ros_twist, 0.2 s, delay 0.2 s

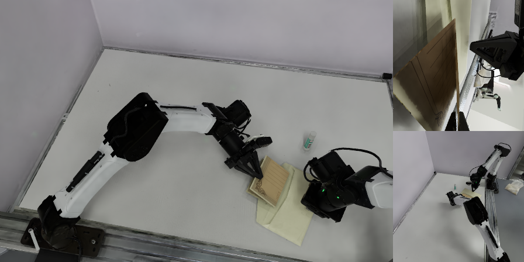R 191 -236 25, 20 17 -97, 36 90 23, 0. L 252 -87 52, -56 -73 -39, -16 -37 92, 3. Camera -215 9 863, 59 10 -80, 16 -99 0

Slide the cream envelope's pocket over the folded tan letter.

right_twist: {linear: {x: 0.002, y: 0.000, z: 0.000}, angular: {x: 0.01, y: -0.01, z: 0.00}}
right_gripper: {position: 0.000}
left_twist: {linear: {x: -0.002, y: 0.002, z: -0.001}, angular: {x: 0.00, y: 0.00, z: 0.02}}
left_gripper: {position: 0.020}
